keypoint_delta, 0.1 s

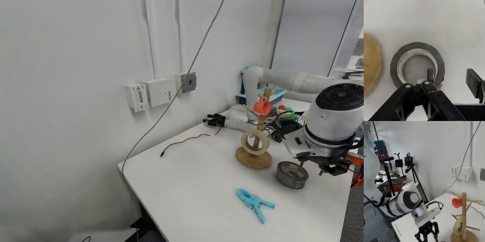R 431 399 385, 37 87 32, 62 2 -79, 48. Camera 513, -2 45 89, 100 5 0

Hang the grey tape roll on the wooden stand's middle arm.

R502512506497499498499497512
